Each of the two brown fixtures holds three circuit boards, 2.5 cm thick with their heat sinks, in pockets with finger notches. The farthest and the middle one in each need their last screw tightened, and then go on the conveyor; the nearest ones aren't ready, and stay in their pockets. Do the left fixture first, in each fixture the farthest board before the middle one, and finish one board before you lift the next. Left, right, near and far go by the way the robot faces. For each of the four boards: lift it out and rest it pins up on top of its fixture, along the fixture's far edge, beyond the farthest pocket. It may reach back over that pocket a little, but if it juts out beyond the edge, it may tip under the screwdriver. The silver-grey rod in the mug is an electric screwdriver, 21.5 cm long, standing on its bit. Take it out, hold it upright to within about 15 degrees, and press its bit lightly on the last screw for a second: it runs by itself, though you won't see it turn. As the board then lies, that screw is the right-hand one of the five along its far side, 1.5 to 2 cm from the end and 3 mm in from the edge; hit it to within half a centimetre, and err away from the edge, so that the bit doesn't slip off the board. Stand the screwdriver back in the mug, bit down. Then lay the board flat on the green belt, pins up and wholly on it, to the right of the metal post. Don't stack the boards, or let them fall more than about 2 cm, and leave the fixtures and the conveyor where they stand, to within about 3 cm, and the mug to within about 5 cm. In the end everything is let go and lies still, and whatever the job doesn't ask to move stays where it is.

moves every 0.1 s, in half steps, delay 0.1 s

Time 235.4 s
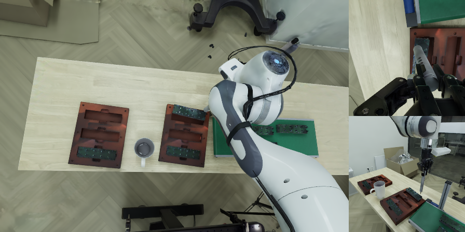C575 R583688304500600500486500401022e570578193

R500504500
R500504500
R500504500
R500504500
R500504500
R500504500
R500504500
R501504499
R501504499
R500506497
R500506497
R500508497
R500508494
R500508494
R500508494
R500508494
R500508494
R500508494
R500508494
R500508494
R500508494
R500508494
R500508494
R500508494
R500508494
R499508496
R500508494
R500508494
R499508496
R499508496
R499508496
R499508496
R499478496
R499448496
R487414485500502503490
R473378476
R448378464501502504490
R427394450501502507490
R414422438500502508490
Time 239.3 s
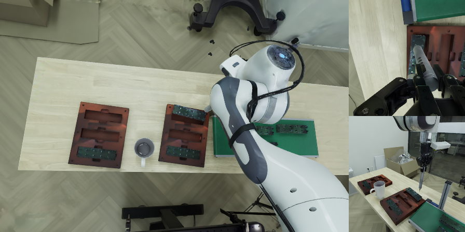C575 R579678302500600499487499401022e568574189

R407444428500504508490
R409452424500504508490
R411452424500504508490
R414450427501506510490
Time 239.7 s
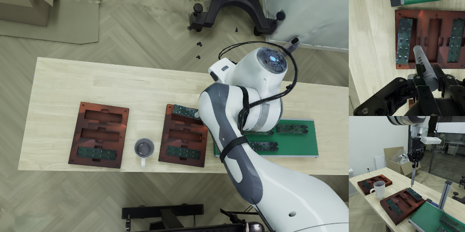C575 R566675293497600496488496401022e565569182

R414448430502506509490
R414448430504506510490
R414450430505506509490
R413450431505506509490
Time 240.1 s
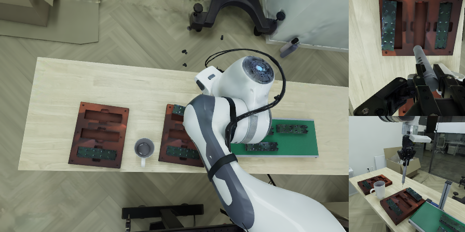C575 R554673284494600494488493401022e562564176

R415450434505506509490
R415452437505506509490
R415452437505506509490
R419454441507506507490
